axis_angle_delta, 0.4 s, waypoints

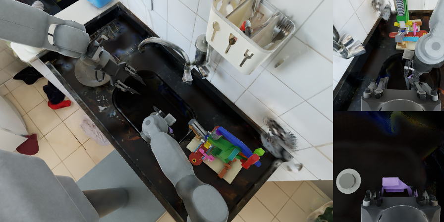R 473 18 45, 25 1 -97, 6 -100 0, 56. L 453 159 391, 35 -57 -74, -93 -30 -21, 42. Camera 293 -157 1080, 23 25 -94, 73 -68 0

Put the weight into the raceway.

right position: -5.6 8.5 12.9; rotation: 0.67 -0.32 0.67 21.1; gripper: 1.5
left position: -1.9 1.8 -2.7; rotation: -0.04 -0.68 -0.73 27.1; gripper: 4.2
